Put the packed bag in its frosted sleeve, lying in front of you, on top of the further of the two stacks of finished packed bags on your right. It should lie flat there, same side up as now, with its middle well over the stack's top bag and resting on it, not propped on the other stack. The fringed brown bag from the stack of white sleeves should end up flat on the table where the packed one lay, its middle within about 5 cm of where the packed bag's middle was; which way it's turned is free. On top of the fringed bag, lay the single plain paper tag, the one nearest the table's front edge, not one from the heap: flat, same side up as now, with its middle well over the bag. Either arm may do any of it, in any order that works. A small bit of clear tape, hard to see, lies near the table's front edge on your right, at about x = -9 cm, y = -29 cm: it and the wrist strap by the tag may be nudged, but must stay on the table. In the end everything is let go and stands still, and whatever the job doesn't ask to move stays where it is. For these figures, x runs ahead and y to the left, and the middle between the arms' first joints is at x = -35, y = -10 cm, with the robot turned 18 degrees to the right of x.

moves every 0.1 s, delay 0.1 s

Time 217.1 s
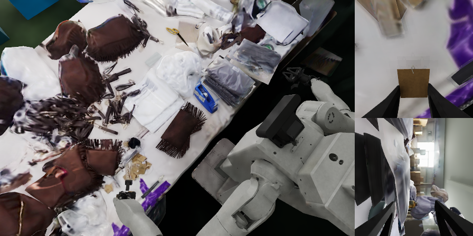C573 R685811431411500546501400500059e727760309 L424846221500600500600500495039e496735165

L534491546500511499500
L539496553501512499500
L539496559501513499500
L537496559501513499500
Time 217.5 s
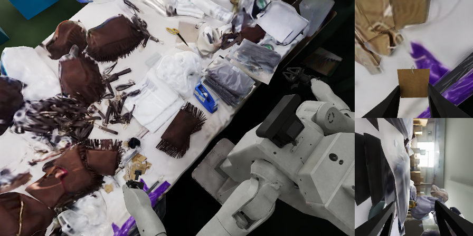C573 R685811431411500546501400500059e727760309 L437843238500600499598500480039e496736166

L536495560502512499500
L537494560502512499500
L536494559501513499500
L536494560501513500500e500530526
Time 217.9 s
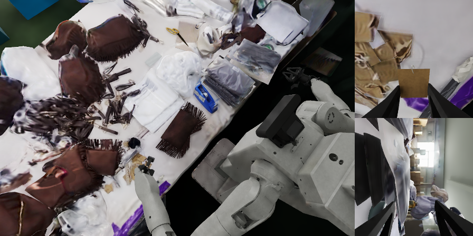C573 R685811431411500546501400500059e727760309 L451843259500600499593499462039e495744172

L535493561501512500500e500531529
L538495561502512499500
L540496560501513498500
L536493561501513500500
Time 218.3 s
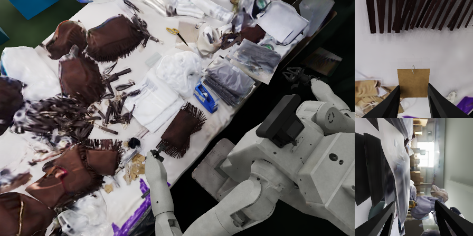C573 R685811431411500546501400500059e727760309 L466843280501600498584498446039e494754183

L534491562502512500500
L535490562502512500500
L536492560501513500500e503525546
L534494557501511500500e506525546
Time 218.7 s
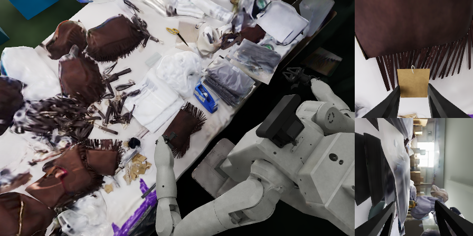C573 R685811431411500546501400500059e727760309 L479842302500600498573499432039e493763199

L534497556502510499500
L529502545501508498500
L522504539500505499500
L515508529
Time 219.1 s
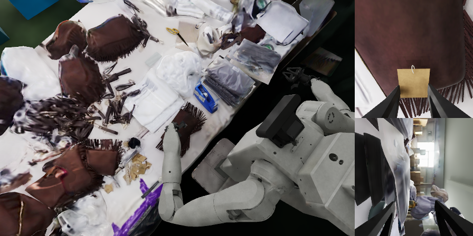C573 R685811431411500546501400500059e727760309 L492843322501600500563499423039e495771215

L510511522
L507511512e513513512
L504511507e513513507
L504508502
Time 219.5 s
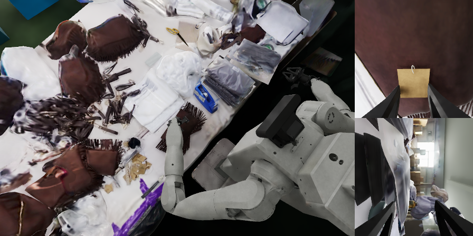C573 R685811431411500546501400500059e727760309 L494846330499600500563501422039e498775223

L505508498
L504504498
L502501499
L502501499
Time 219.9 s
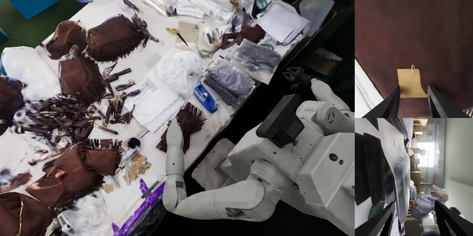C573 R685811431411500546501400500059e727760309 L495848330500600500563500422039e500776224

L502501499
L502501499
L502501499
L502501499
L502501499
hold
L501501499500500500514
hold
L501500499500500500508
L501500498
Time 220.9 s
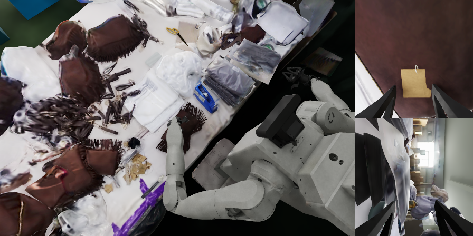C573 R685811431411500546501400500059e727760309 L495848331499600501563501422050e500777224

L501497498500500500508
L500495498500500500508
L499488498500500500506e501501497
L497480500e498498497
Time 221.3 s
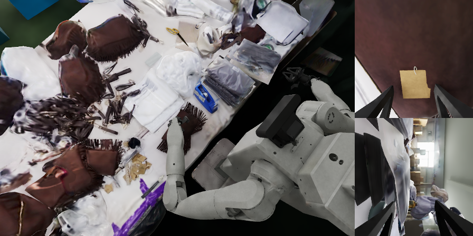C573 R685811431411500546501400500059e727760309 L497847330501600499562499422058e500777223

L490471497
L485465492
L475461484
L469461479
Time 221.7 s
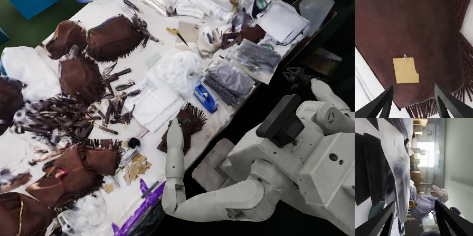C573 R685811431411500546501400500059e727760309 L496838326502600499562498421058e498774219

L470466477
L473471478
L481478486
L486483491
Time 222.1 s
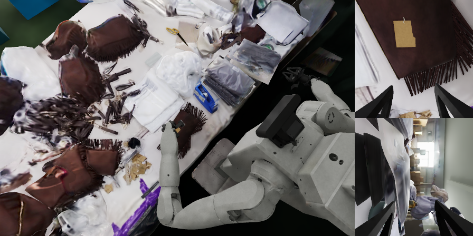C573 R685811431411500546501400500059e727760309 L487827317501600499563498422058e493767210

L492489499e492489497
L495493502e493492500
L493493504
L493493504
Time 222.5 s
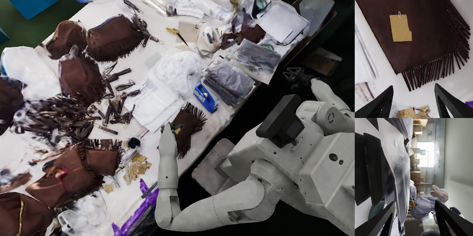C573 R685811431411500546501400500059e727760309 L487826315502600498562498422058e491764208

L493493504
L494494504
L495495503
L498497501
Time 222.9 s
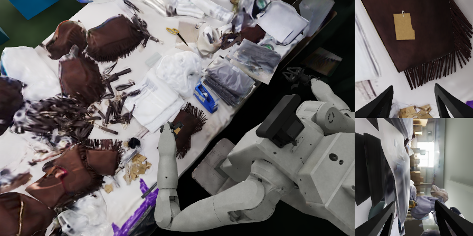C573 R685811431411500546501400500059e727760309 L485824315501600499562499422058e491764208

L499499501
hold
hold
hold
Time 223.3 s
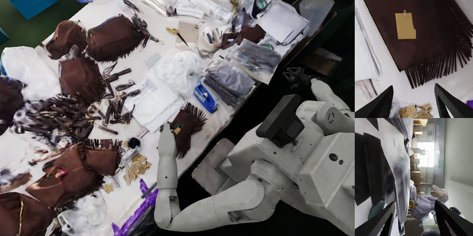C573 R685811431411500546501400500059e727760309 L485824316500600500562500422058e491764208

hold
hold
hold
hold
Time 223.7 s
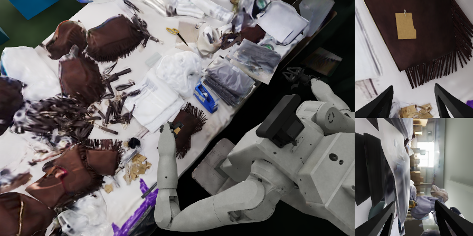C573 R685811431411500546501400500059e727760309 L485824316500600500562500422058e491764208

hold
hold
hold
hold
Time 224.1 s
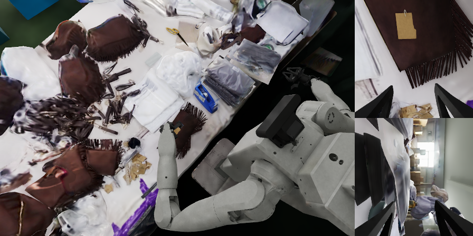C573 R685811431411500546501400500059e727760309 L485824316500600500562500422058e491764208

done
